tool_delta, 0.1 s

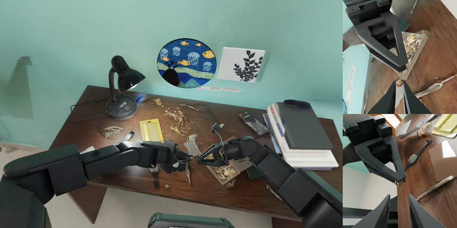R 124 712 398, -92 37 -14, 18 70 69, 27. L 83 709 407, 87 45 20, -20 71 -68, 11. Camera 811, 2 76 65, 100 -3 0

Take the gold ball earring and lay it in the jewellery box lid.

R501501500500500500499 L500500500500500500495
